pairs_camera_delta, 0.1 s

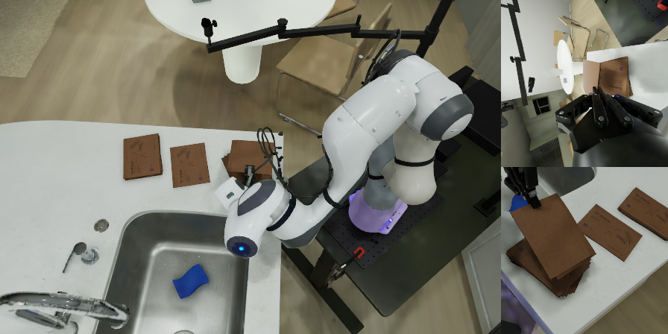R 1 18 1061, 6 -46 89, -4 89 46, 6. Camera 1039, 1 -55 -84

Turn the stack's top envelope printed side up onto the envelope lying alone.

position x=+5 y=-2 z=-2 rotation rx=-0.5 ry=+0.3 rz=-0.1 grip=-6
